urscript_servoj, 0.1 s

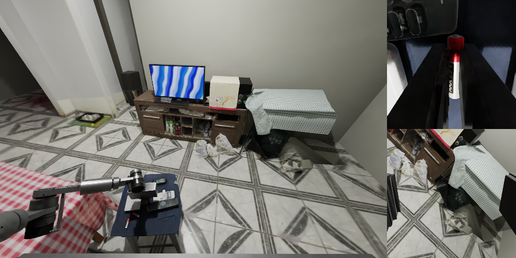R joints 156 12 -52 -108 107 128 8, 351 -514 763, 88 1 -47, 31 -77 57, 72. L joints 51 79 -29 -66 -41 67 108, 482 289 2, 8 4 -100, -12 99 3, 7. Base. Camera 80 1 822, 81 1 -58, 0 -100 -1
servoj([2.7295, 0.2039, -0.9124, -1.8788, 1.8743, 2.2281, 0.1329]) # right
rq_move(1) # right
servoj([0.8850, 1.3776, -0.5006, -1.1529, -0.7225, 1.1621, 1.8767]) # left
rq_move(231) # left
set_base([0.000, 0.000, 0.0000])

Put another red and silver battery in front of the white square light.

servoj([0.8818, 1.3648, -0.5086, -1.1914, -0.7230, 1.1909, 1.8670]) # left
rq_move(239) # left
set_base([0.000, 0.000, 0.0007])
